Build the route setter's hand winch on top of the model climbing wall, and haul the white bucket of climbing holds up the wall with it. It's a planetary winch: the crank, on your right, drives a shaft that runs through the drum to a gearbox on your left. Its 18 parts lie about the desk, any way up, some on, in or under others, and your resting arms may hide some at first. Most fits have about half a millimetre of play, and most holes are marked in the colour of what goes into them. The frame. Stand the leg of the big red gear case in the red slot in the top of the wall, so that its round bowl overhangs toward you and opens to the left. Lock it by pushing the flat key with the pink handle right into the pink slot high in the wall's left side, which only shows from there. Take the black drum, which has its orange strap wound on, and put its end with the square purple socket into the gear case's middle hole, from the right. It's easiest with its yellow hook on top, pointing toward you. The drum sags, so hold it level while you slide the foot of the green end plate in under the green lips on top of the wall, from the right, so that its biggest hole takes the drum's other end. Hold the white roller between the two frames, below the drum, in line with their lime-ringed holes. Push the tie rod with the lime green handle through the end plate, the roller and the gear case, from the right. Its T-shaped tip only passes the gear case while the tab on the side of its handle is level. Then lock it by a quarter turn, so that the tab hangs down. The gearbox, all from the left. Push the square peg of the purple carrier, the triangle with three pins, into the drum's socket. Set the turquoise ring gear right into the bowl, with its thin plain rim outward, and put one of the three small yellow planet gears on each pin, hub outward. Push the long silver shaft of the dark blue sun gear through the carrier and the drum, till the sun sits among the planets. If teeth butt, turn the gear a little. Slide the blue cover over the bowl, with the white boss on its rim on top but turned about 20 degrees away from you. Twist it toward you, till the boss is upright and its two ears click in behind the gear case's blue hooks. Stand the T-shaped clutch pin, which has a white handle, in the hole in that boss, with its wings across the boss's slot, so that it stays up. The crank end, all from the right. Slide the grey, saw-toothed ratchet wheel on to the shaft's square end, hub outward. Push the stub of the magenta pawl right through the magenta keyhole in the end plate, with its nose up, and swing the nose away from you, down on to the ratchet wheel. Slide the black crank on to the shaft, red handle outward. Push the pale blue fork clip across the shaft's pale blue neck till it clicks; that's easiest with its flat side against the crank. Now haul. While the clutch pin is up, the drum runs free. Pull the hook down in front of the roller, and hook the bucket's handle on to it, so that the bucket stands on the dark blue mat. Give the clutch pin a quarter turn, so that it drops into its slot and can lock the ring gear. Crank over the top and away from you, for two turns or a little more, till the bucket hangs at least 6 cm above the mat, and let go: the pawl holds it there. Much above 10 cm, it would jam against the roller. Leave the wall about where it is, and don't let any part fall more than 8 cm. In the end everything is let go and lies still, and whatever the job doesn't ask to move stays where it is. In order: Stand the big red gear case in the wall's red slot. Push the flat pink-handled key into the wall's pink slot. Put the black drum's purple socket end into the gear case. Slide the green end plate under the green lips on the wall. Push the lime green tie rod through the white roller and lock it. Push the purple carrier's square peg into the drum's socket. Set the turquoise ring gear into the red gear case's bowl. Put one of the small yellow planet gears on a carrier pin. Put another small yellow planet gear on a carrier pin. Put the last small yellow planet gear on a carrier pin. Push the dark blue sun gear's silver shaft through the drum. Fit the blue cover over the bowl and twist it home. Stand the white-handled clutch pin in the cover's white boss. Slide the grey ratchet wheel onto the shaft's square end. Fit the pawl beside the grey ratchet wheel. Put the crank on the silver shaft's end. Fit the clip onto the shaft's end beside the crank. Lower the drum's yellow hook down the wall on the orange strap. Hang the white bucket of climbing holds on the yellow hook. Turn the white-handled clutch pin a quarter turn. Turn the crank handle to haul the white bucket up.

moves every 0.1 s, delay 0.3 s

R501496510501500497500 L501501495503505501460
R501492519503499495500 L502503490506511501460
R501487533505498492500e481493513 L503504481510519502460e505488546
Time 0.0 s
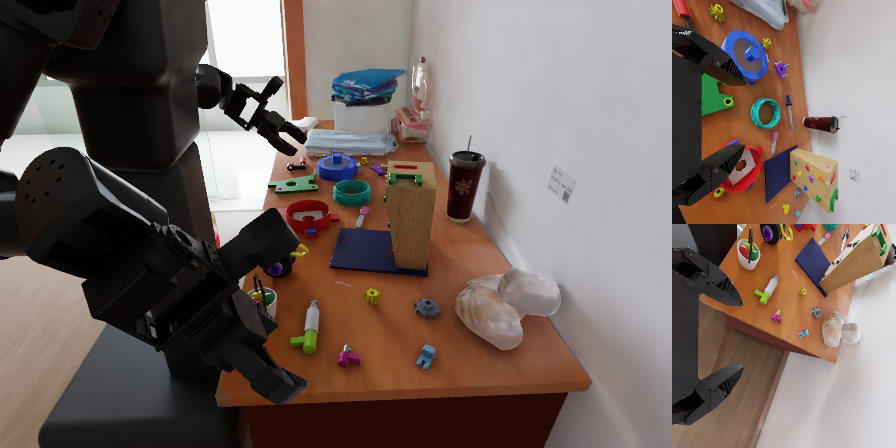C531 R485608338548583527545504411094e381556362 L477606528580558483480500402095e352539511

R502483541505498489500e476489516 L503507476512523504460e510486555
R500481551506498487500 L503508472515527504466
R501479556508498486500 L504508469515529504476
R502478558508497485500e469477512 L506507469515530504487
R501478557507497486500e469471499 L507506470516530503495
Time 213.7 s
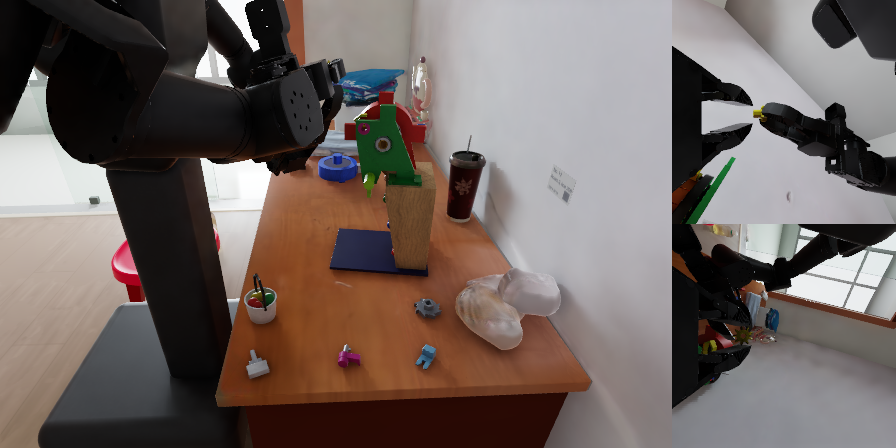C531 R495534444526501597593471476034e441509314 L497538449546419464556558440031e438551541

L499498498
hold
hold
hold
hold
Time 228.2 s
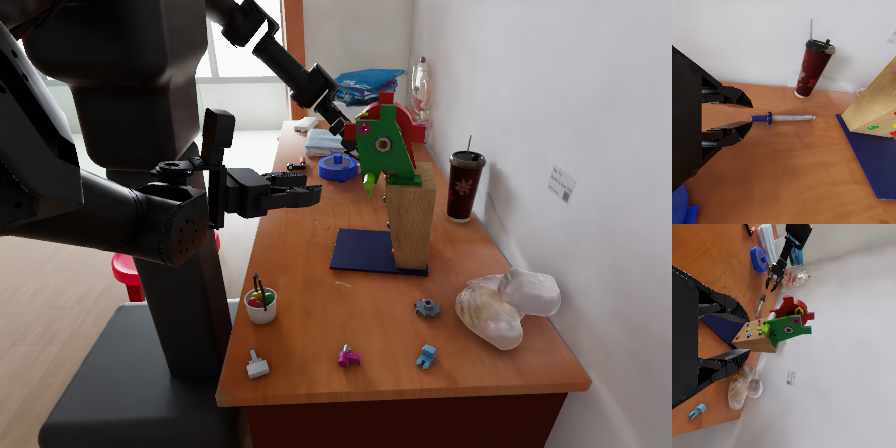C531 R489578410580521556558500418048e429515313 L535624536567566466429570495024e433526563

L511515497
L509512498
L508511499
L508511498
L508510499
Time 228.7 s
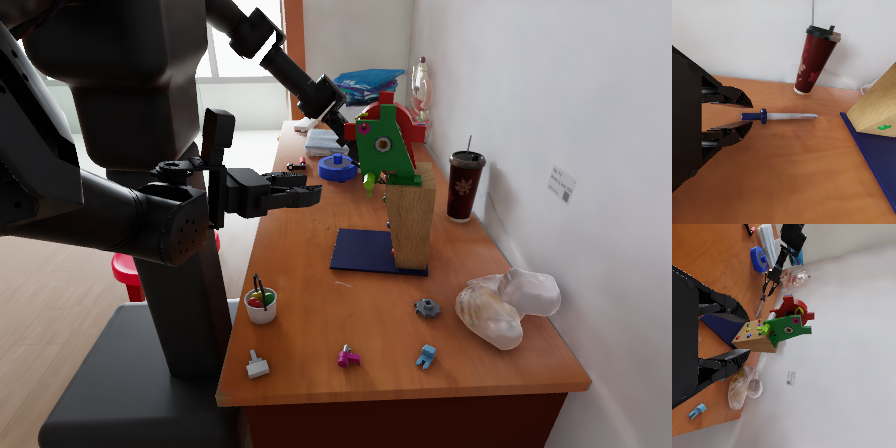C531 R489578410580521556558500418048e429515313 L540631533567566466429570495024e439533558

L507508499
L504504501
L501502502
L499502502
L499502502
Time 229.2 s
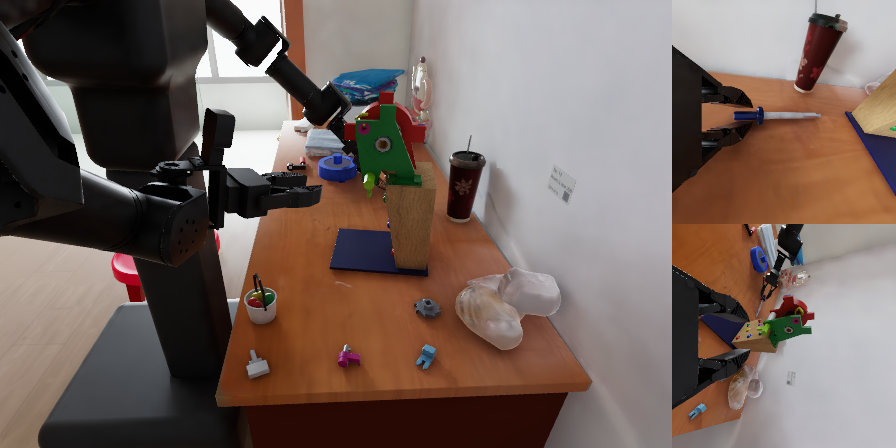C531 R489578410580521556558500418048e429515313 L544635532567566466429570494024e442536553

L499502502
L499502502
L499502502
L499502502
L498502502
L498502502
L498502502
L498502502
L499502501
L499502501500501500476
L498502501500501500476
L500500500500500500484
L500500500500500500485
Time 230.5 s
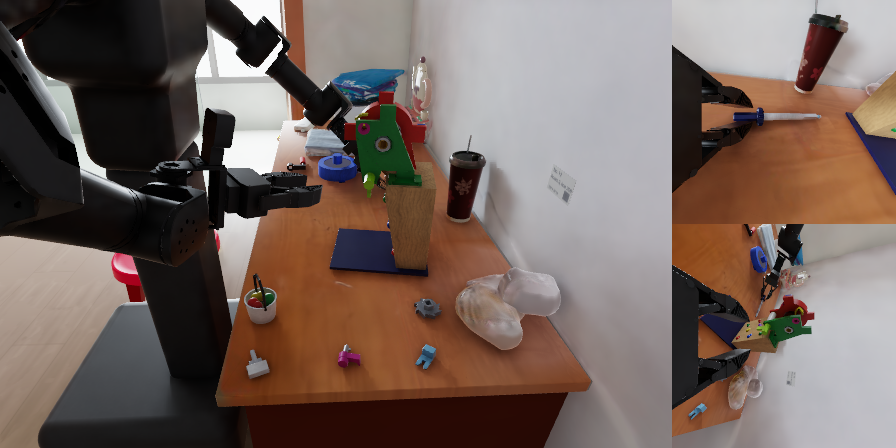C531 R489578410580521556557500418048e429515313 L544635532567566466429570495020e443537553

L500500500499500500484
hold
hold
hold
hold
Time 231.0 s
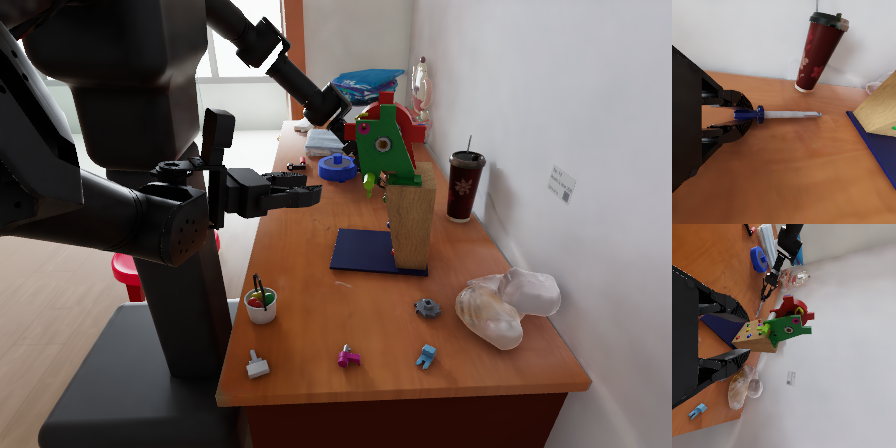C531 R489578410580521556557500418048e429515313 L544636532567565466429570495016e443537553

L500491499
L500483499
L501467499499500498490
L503457497499501496490
L502444493499503492490
L501436490498504489490
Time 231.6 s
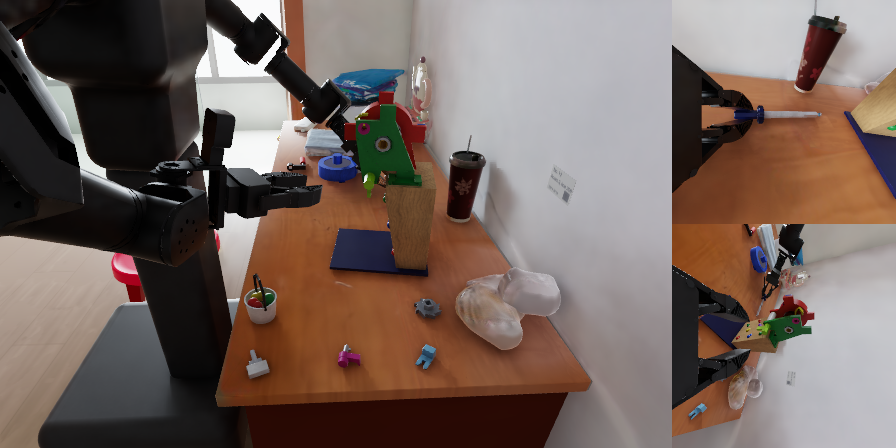C531 R489578410580521556557500418048e429515313 L542632532567566466428570495016e440534556

L499433488498505484490
L497433486498506481490
L492438481498508477490
L490440479497509474490
L487449477497510473490
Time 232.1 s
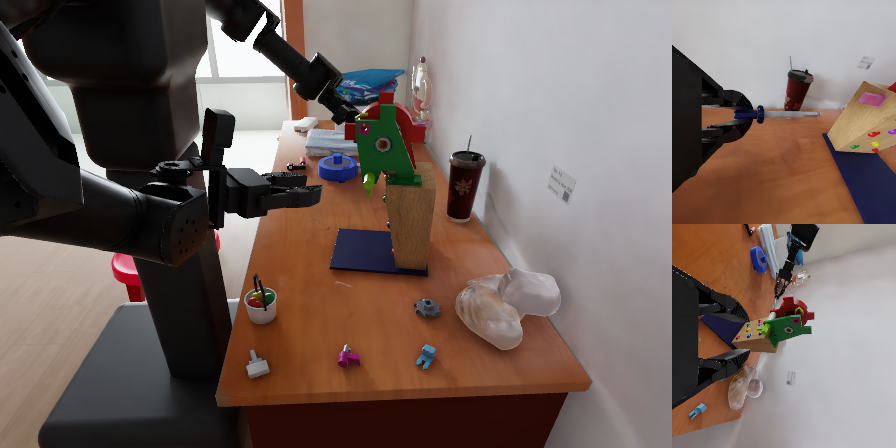C531 R489578410580521556557500418048e429515313 L541605529576553461442582498016e430520567

L488454479498510471490
L488463480498509475490
L490469484498508479490
L493475487498506484490
L496481492498504488490
